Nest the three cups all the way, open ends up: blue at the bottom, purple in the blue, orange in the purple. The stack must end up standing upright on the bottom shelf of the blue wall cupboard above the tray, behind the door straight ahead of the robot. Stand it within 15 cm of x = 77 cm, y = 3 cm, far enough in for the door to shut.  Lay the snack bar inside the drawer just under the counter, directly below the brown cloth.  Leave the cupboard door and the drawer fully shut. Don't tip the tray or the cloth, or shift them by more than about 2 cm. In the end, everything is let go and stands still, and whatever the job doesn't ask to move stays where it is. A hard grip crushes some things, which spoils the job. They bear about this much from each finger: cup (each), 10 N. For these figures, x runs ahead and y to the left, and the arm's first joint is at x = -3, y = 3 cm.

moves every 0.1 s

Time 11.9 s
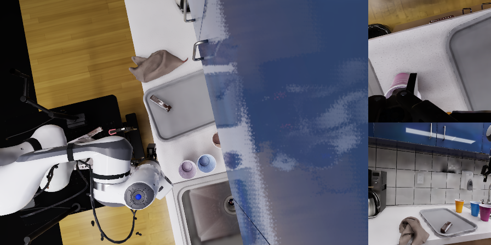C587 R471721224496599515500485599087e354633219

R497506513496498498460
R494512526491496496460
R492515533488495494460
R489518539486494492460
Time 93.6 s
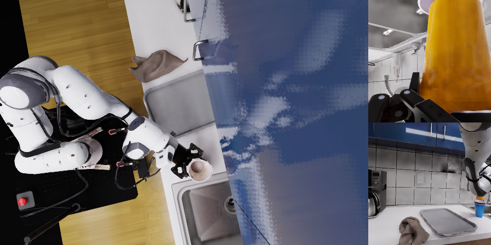C587 R519734210567550446562501578082e387661288

R522500483
R521504484
R515512492
R509517499
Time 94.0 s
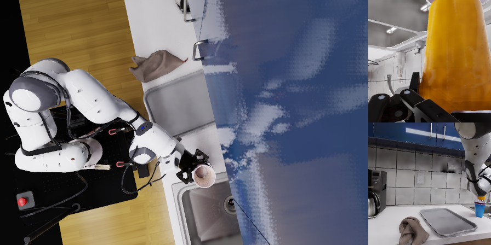C587 R524736204566550444564502577082e395662287

R505529504
R503538505
R502530504
R502531501501500497500
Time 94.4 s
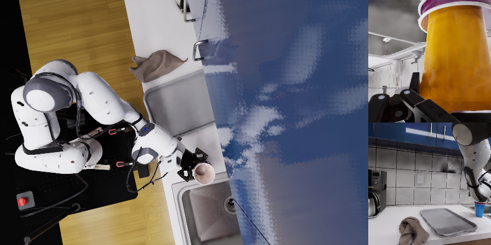C587 R524746205566552446562503578082e401665287

R502532500500500496500
R502532501501500496500
R502530500500500496500
R502518499500500496505
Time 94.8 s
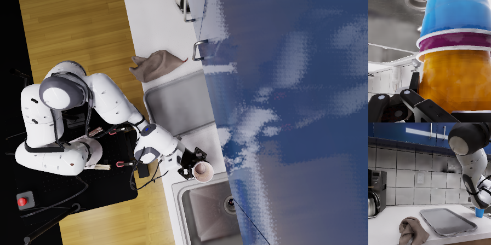C587 R524756205566552446562503578082e406671289

R502507500500500496505
R502500500500500496500
R502497501501500496500
R501497501501500496500
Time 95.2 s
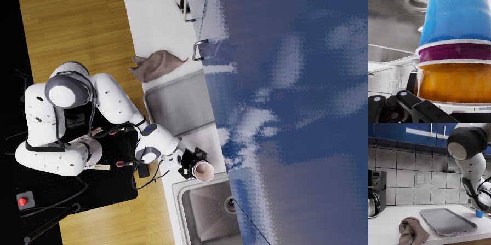C587 R525758205566551445562503578087e407674290

R500497501501500496500
hold
hold
hold
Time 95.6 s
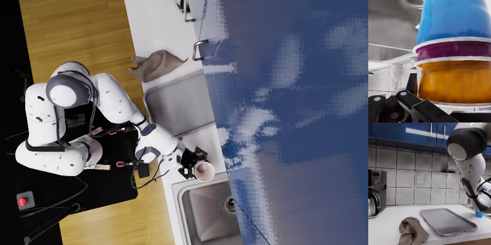C587 R525757205568550446562500578087e408675290

R498500499
R496501501504500505500
R495501502508500509500
R494501504511500514500
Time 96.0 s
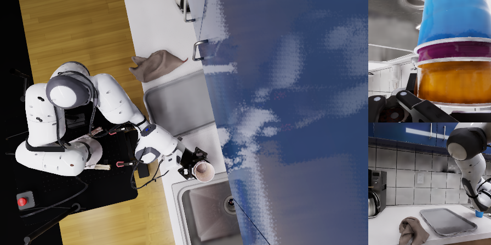C587 R525758205567551446563500578087e408673289

R493501505514500518500
R493499507516499520500
R494499510518498521500
R493500511519498521500
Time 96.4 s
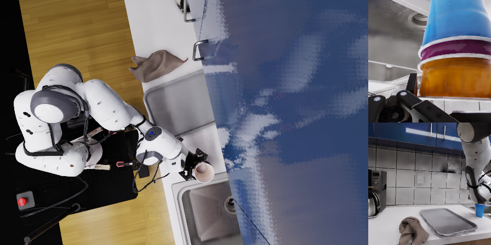C587 R523758205557565450564501576087e407659278

R493500511519497521500
R492499512518497521500
R492498512518497520500
R492498513518496520500
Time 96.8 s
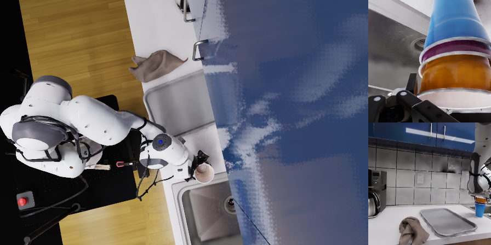C587 R522759206545580460565501576087e406646262

R492499513518496520500
R492498513517496519500
R492496512517496519500
R492494512516496518500
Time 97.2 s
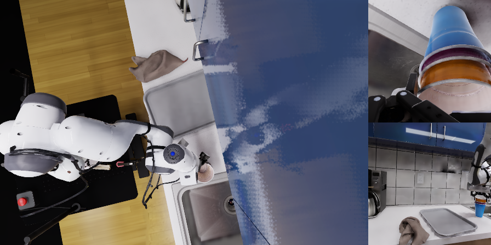C587 R521760207531591473565501576087e406640248

R491494512516497518500
R491494511516497518500
R490495511515497519500
R489496511513497516500
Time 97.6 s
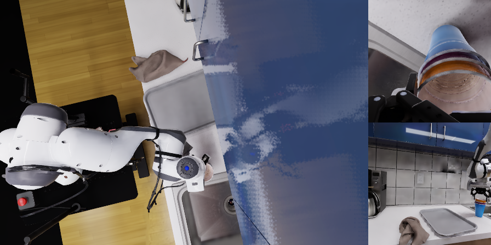C587 R519760209516598487564499577087e408639241

R487496512510497514500
R484498514506497510500
R481499516504497507500
R478498517503498505500
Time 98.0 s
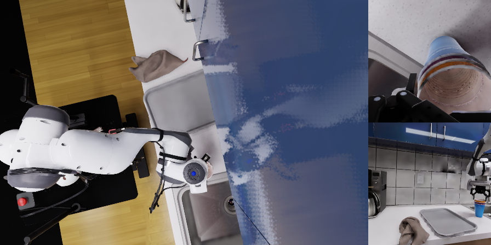C587 R518759211511599492563499577087e408639240

R474495518503498505500
R471478518502499505500
R469460516502499504500
R472463512502500504500
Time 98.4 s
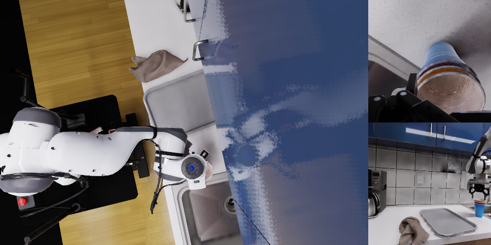C587 R516754215510599492562500578087e404637237

R475474509504500504500
R476489504503500504500
R479498501501500505500
R481502500500500505500
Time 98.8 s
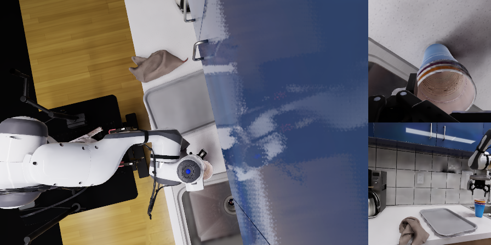C587 R514749217510599495562497578087e399634232

R483502501499500505500
R487500501500500504500
R492498501
R496497500
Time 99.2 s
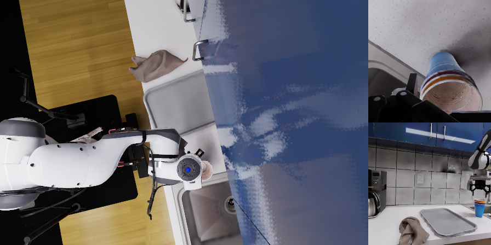C587 R510750217506600495562500578087e398634231

R499498499
hold
hold
hold
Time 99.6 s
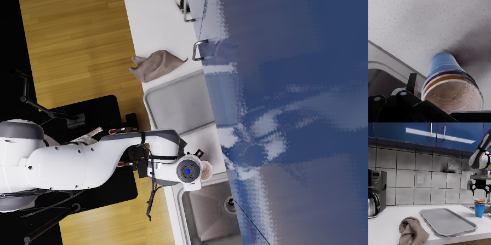C587 R510749217506600495562500578087e397634230

hold
R508490505504496497460
R515479509509492495460
R522465516514488491460
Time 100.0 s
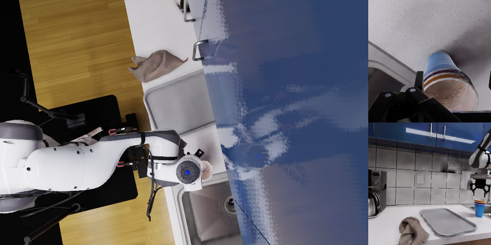C587 R511747219508600499560496580069e396634229

R526454521518485489466
R524446524518483487476
R520441527518481486486
R515436532516481485500
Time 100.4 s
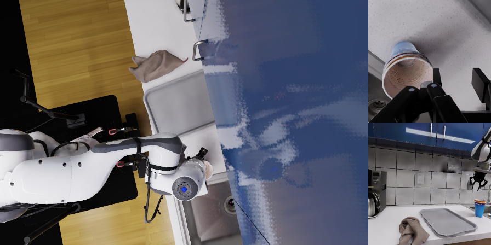C587 R518733225519597516545477586040e392632222

R511432536514480484500
R507429538512480483500
R503427540510480482500
R498427539507481482500
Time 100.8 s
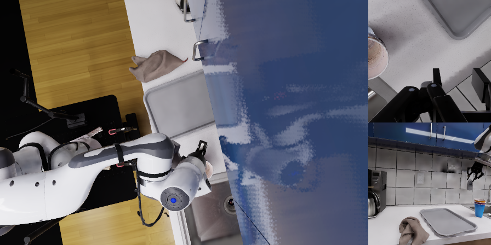C587 R520713236530590531524461589040e383632213

R495427538505482481500
R492429536502483480500
R491430535500484480500
R489432534498486479500
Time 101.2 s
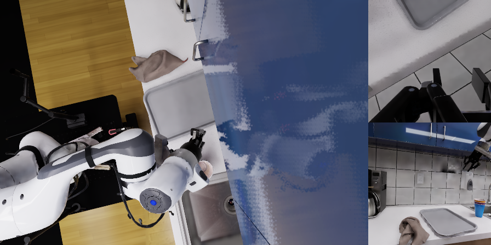C587 R517692248538583540502456590040e374633204

R489434534496487478500
R488437535495488478500
R487439535494488478500
R486441535494489478500
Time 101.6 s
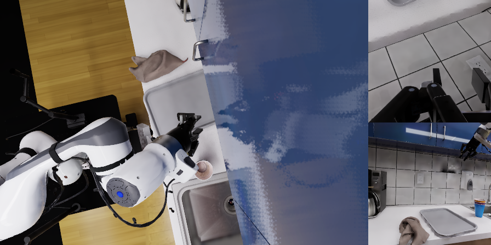C587 R513671259549576543482460590040e366635199

R485442535493489478500
R484442535492490478500
R484443535491491478500
R484442535491491479500
